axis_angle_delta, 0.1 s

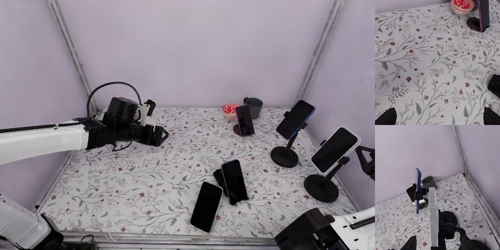R 187 -467 266, 98 5 -19, -2 -93 -38, 48. L 346 139 193, 64 -48 -60, -48 -86 18, 94. Camera -174 4 668, 76 3 -64, 2 -100 -2

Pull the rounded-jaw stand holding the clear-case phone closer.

right position: -0.1 0.8 0.1; rotation: 0.16 -0.60 0.78 3.0; gripper: 4.8
left position: 0.0 0.0 0.0
